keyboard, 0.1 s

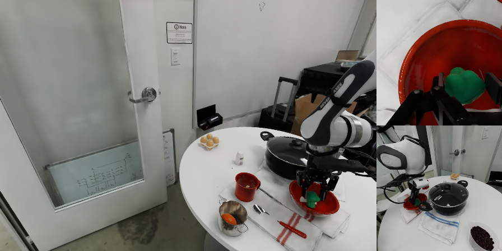R 469 548 485, -6 94 -33, -99 -1 16, 52. Camera 603, 0 46 89, 100 0 0

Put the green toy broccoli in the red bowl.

> x35
